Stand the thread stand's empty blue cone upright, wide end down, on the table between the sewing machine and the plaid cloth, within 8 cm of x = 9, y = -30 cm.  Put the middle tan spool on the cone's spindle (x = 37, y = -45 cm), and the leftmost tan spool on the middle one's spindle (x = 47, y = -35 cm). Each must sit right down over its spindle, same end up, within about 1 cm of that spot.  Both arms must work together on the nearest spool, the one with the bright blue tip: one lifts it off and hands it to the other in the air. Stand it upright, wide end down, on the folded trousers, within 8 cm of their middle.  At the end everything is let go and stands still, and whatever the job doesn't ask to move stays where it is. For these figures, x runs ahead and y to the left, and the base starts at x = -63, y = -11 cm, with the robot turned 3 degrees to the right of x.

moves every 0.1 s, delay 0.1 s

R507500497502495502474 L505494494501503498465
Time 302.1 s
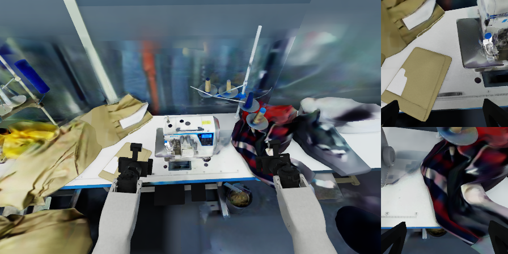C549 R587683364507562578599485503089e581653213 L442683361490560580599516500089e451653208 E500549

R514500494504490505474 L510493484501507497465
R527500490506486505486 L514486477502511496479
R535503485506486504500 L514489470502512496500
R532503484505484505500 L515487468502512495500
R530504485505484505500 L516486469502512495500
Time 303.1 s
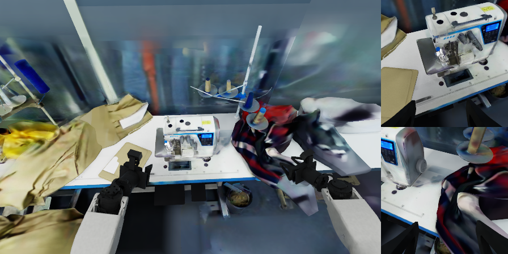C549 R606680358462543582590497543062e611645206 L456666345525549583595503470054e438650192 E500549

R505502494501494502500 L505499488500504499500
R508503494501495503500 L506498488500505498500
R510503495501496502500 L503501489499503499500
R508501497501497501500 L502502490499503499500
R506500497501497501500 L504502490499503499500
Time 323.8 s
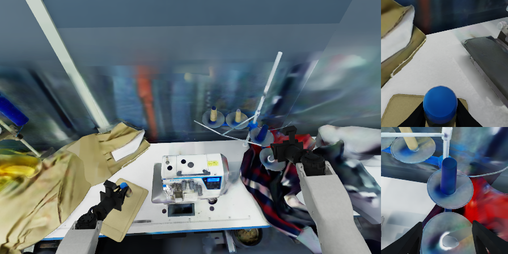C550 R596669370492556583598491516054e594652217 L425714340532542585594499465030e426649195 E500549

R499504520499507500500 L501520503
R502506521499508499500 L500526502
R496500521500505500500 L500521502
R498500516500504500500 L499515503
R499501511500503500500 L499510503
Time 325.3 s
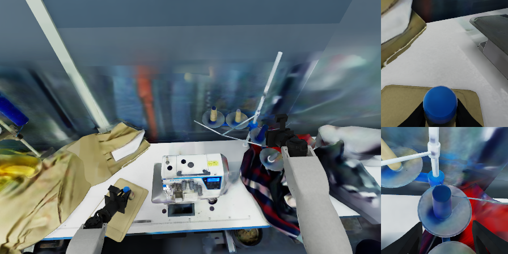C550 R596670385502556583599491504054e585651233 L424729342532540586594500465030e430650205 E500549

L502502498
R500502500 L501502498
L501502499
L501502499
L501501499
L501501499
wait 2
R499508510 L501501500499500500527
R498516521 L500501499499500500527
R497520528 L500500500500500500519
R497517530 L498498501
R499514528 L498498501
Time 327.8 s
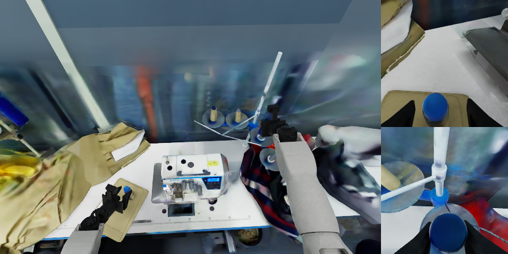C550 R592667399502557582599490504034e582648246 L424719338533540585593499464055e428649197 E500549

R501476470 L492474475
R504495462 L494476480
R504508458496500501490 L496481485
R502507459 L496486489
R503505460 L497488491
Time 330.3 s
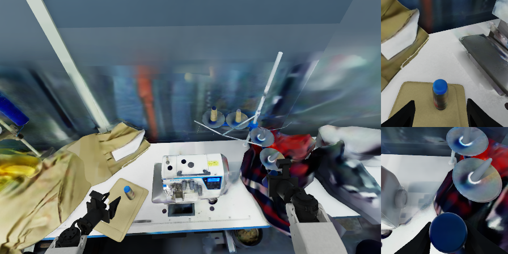C550 R583678335500562579600495505034e578652184 L420705326533541585593500464055e422644180 E500549

R481524494
R484525493498500501490
R483527495498500501490
R479531495
R481525495498500502490
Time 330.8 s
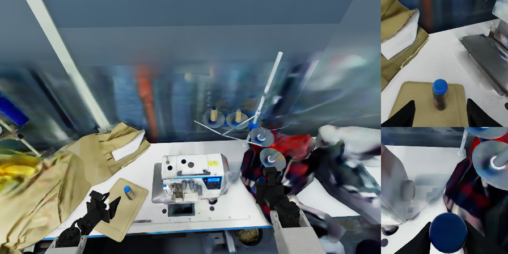C550 R573690333499563578600496505034e573652182 L420705326533541585593500464055e422644180 E500549

R483525495
R485529495498501501490e497500500
R482533495498500502490e498500502
R484527496498499502490
R491525498
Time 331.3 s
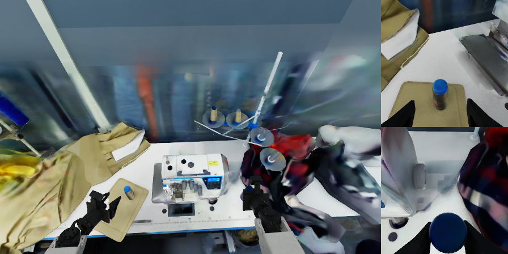C550 R564705330497566575600499505034e569652182 L420705326533541585593500464055e422644180 E500549

R494530500
R489535500
R491527499e504502506
R494524500e507502507
R498524502
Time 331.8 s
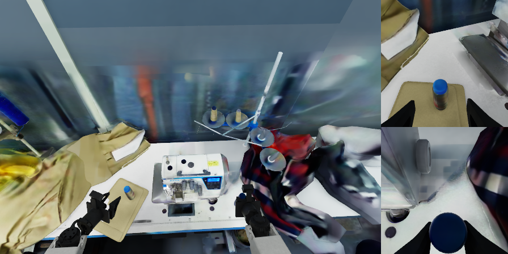C550 R559719328497566575600500505034e567653184 L420705326533541585593500464055e422644180 E500549

R505524503
R503522501
R500517501
R500512502
R501509503e507501506
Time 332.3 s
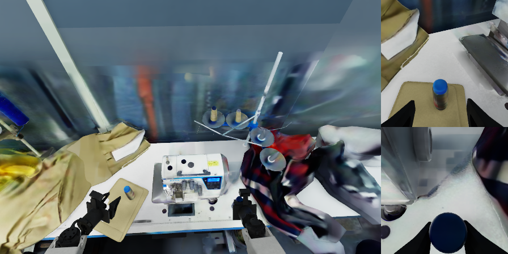C550 R559729328497566575600500505034e568653187 L420705326533541585593500464055e422644180 E500549

R501508503e509501506
R501508502
R503507502
R503506502
R502506502
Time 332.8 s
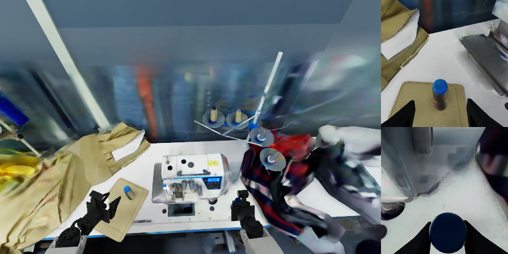C550 R558733329496566575600499505034e570654189 L420705326533541585593500464055e422644180 E500549

R501504502
R501502502
R501500502
R501499502
R501499502
hold
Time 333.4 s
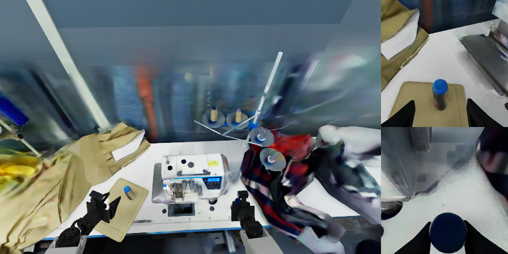C550 R558735329497566575600499505034e570654189 L420705326533541585593500464055e422644180 E500549

hold
hold
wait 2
R500500500500500500522
R500500500500500500522
R500500500500500500517
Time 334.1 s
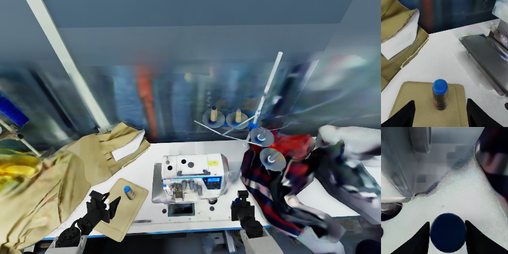C550 R558735329497566575600499505045e570654190 L420705326533541585593500464055e422644180 E500549

hold
hold
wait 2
R500482499
R500465497
R501447499
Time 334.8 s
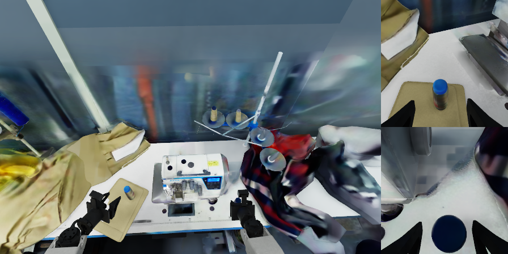C550 R558730330496565576600500505054e570654189 L420705326533541585593500464055e422644180 E500549

R502445497
R503444501499499499500
R503442506
R504441509499499499490
R504441510500499499490
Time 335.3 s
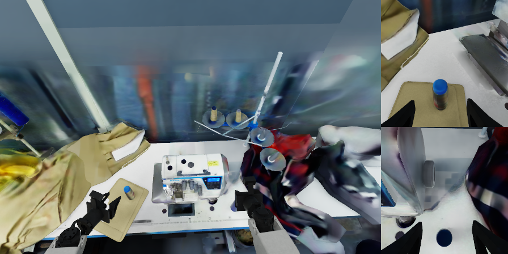C550 R559703331496567575600499506052e572653184 L420705326533541585593500464055e422644180 E500549

R503441512500499499495
R504439513
R504438514
R503438514500499499500
R503438513e602490545
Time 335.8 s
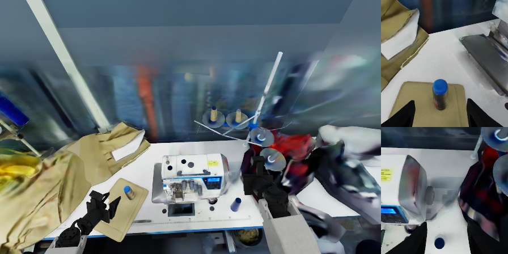C550 R561675336496567574600498506044e576653189 L420705326533541585593500464055e422644180 E500549

R506433513499498497500e625480558
R510424515498498496500e631470573
R509411518497497496500e632459588
R507422515497497496500e616459580
R509424527495495493500e608451596
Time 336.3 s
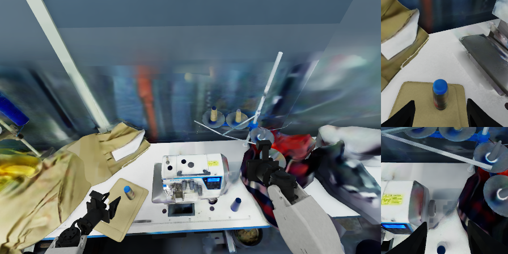C550 R562659341496566575600500506044e598651203 L420705326533541585593500464055e422644180 E500549

R511425539493494491500e605438613
R511438535494494491500e591439599
R513449543493494490500e579436599
R514461550492494489500e569432598
R515470557492494488500e559429598
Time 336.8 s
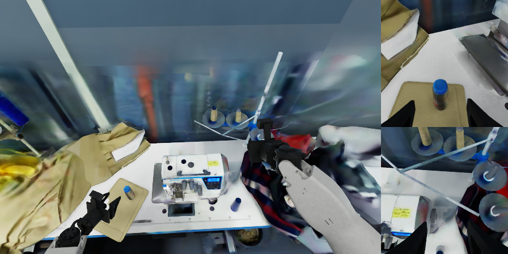C550 R560643349493569572599498512044e620641225 L420705326533541585593500464055e422644180 E500549

R516477551492495490500e552433584
R517482558492495489500e542435582
R518486564492495489500e535432583
R518489570492495489500e529430584
R517491562493496490500e526434573
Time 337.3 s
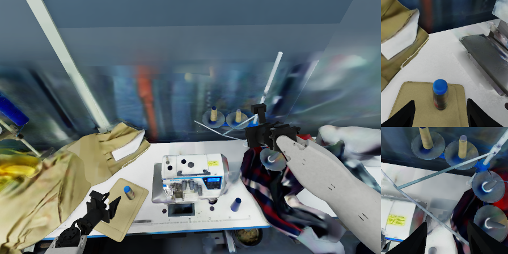C550 R560640361493574567598492519044e630629244 L420705326533541585593500464055e422644180 E500549

R517494566493496490500e519434573
R517496571493495490500e514430575
R517499576492494489500e509426577
R517498567493495490500e508431568
R516504569494495490500e501435566
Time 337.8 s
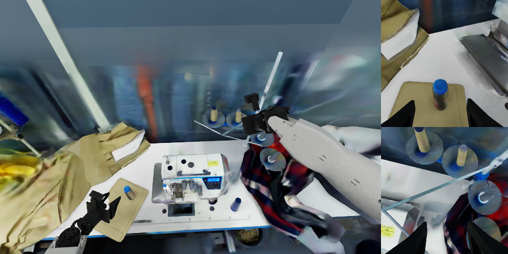C550 R560642374495578562596486525044e634616260 L420705326533541585593500464055e422644180 E500549

R517508573494496491500e493439564
R517513576495496491500e486443563
R516510566496497492500e487448555
R514515564497498493500e482454551
R509519562498497494500e477461548
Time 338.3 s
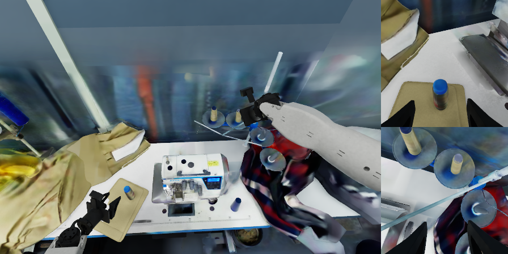C550 R563647388498582557594482530044e632603274 L420705326533541585593500464055e422644180 E500549

R507522558499498495500e473467543
R505517546499499496500e477473535
R502513535500499497500e479479527
R497506525
R496506516
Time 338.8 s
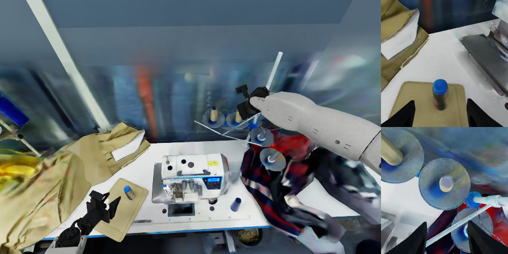C550 R566657406501584554592478533044e625593288 L420705326533541585593500464055e422644180 E500549

R496511510499499499500
R496513506e491490511
R497510505e494487510
R497500508
R497496511
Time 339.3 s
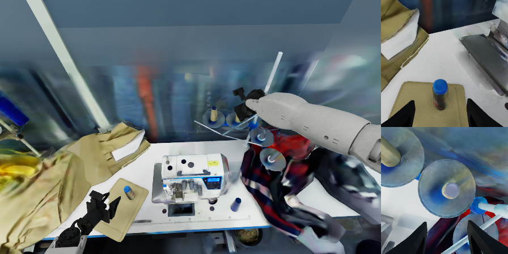C550 R565663409501585552591478534044e620590292 L420705326533541585593500464055e422644180 E500549

R497503507
R496507504499498499500e493494507
R496506502e495492506
R497501502
R496495504
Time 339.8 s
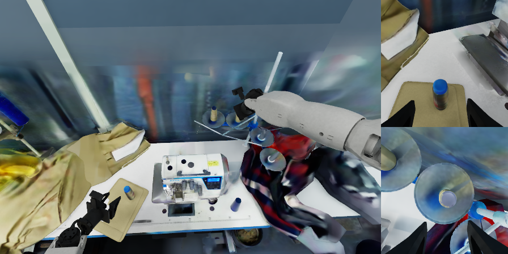C550 R565665412502585552591476535044e618588295 L420705326533541585593500464055e422644180 E500549

R497497501
R498500500
R498501499
R498501499
R498501499
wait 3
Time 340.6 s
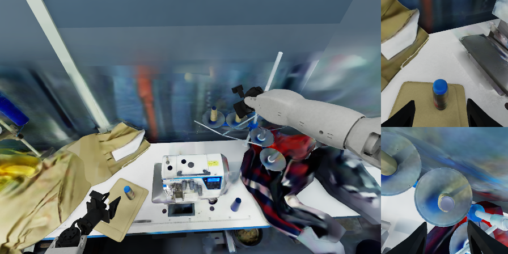C550 R564664413501585553591476535044e617587295 L420705326533541585593500464055e422644180 E500549

hold
R501508505
R500515511500501501500
R500520514
R498521513
R498522510
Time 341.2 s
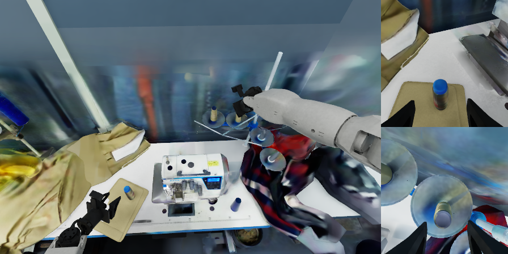C550 R564667418500584554591478534044e612588297 L420705326533541585593500464055e422644180 E500549

R499520510
R499512505500500500468
R499505501500500499468e495507499
R498502499500500500481
R500503498500501500492
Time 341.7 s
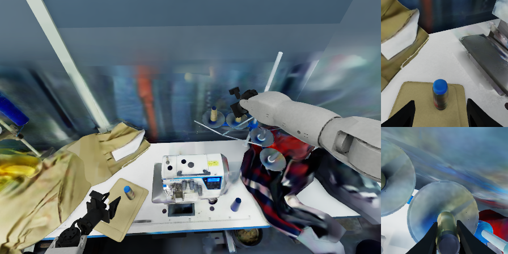C550 R563673422501584554591477534021e605591299 L420705326533541585593500464055e422644180 E500549

R502503498500500500492
R501503498499500500492
R498484497
R494466495
R490449493
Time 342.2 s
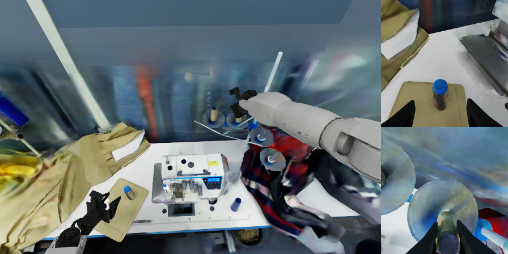C550 R563671420502584554591476533021e607591298 L420705326533541585593500464055e422644180 E500549

R488440493
R502444487501501502490
R517451480501504503490
R534473477500506503490e543483482
R542491478500506502490e540484481
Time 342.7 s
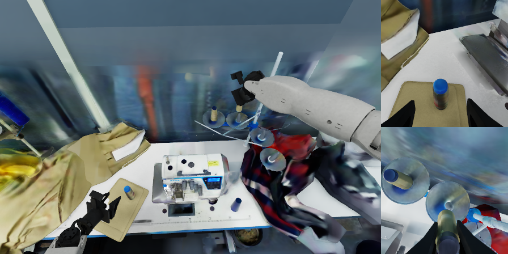C550 R561646413499584554593481532021e620584295 L420705326533541585593500464055e422644180 E500549

R542497479500506501490
R526494488501504501490
R523495488500504503490
R524497483500505503490e524490484
R529499478500506504490e529488480
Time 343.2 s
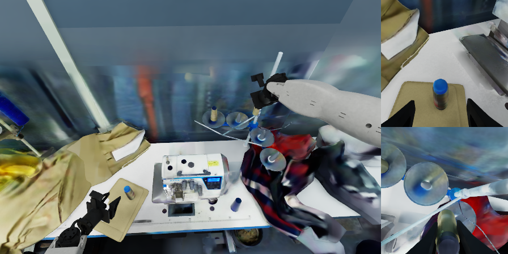C550 R577645404501585553596485523021e635580286 L420705326533541585593500464055e422644180 E500549

R529498486500505501490
R528502494501504501490
R523512495502503501490
R519520492501503502490
R515519491
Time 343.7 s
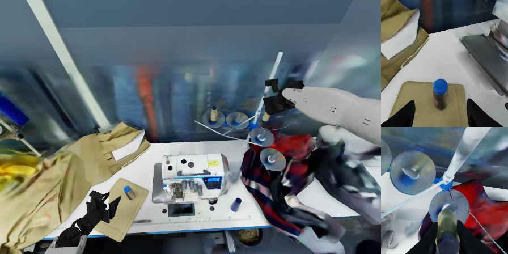C550 R589648399502584554598488516021e643578280 L420705326533541585593500464055e422644180 E500549

R508520494
R505516500
R502514503
R502512503
R499509502
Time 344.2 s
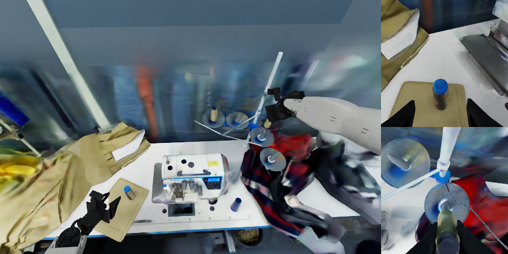C550 R592656397502585553598489515021e644581278 L420705326533541585593500464055e422644180 E500549

R500508501
R501507501
R501508501
R500508501
R500508501
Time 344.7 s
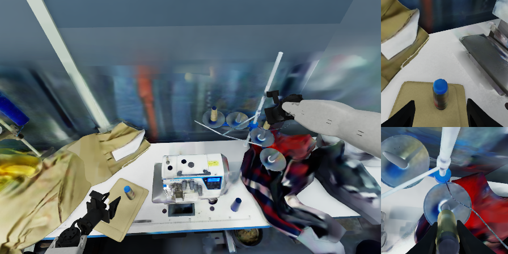C550 R593660397502585553598489515021e643582278 L420705326533541585593500464055e422644180 E500549

R499504501
hold
hold
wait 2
R502501501
R503503501
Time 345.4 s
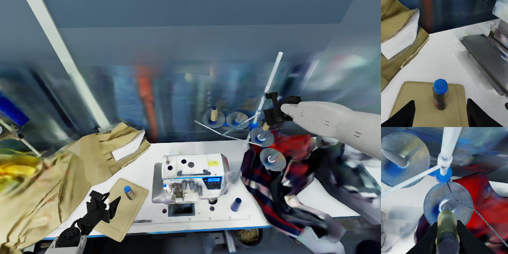C550 R592662397501585553598489515021e642583278 L420705326533541585593500464055e422644180 E500549

R503506501
R502508500
R500510500
R500510500
R500509500
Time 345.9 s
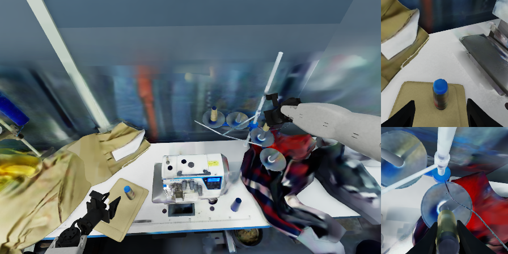C550 R594664398502585553598489515021e642584278 L420705326533541585593500464055e422644180 E500549

R500509500
R501513501
R501517501e494513499
R501523502e491516500
R501527500
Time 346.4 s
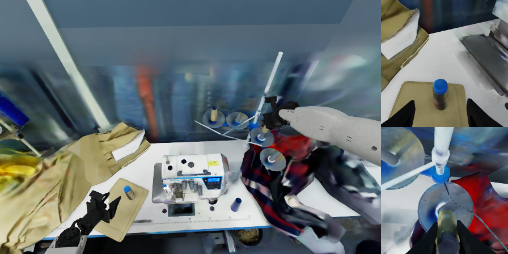C550 R594670399501584554598489515021e640587279 L420705326533541585593500464055e422644180 E500549

R502524501
R500518502
R500513503
R500511502
R501509502
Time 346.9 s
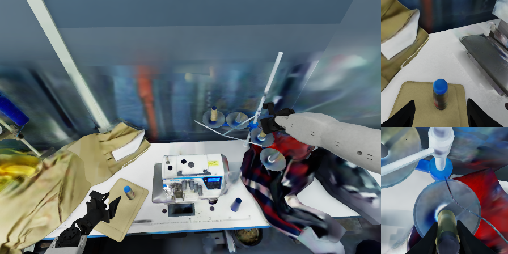C550 R595679400501585553598489515021e636591280 L420705326533541585593500464055e422644180 E500549

R501508501
R501507502e496509499
R501507502e496509498
R501509500
R500505500
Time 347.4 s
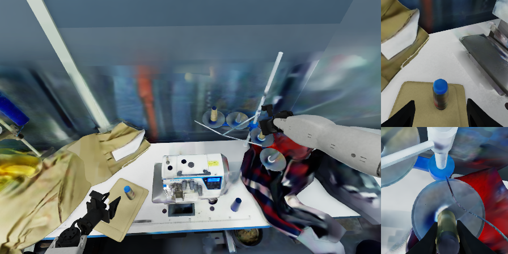C550 R595683401501585553598489515021e634594280 L420705326533541585593500464055e422644180 E500549

R501504500
R501503499
R501503499
R501504499
R501503499
R501503499
R501503499
R501503499
R501503499
R501503499
R501503499
R502503499
R501503499500500500521
R501503499500500500521
R502503498499500499516
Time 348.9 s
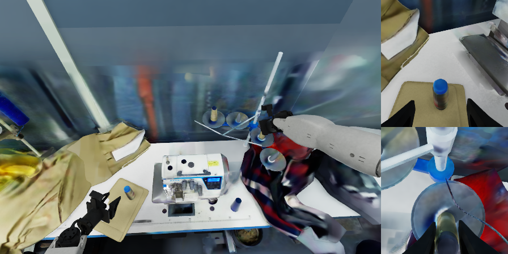C550 R595683401501584554598489515032e633594280 L420705326533541585593500464055e422644180 E500549

hold
R498496501
R498497502
hold
R498481498
R497463496
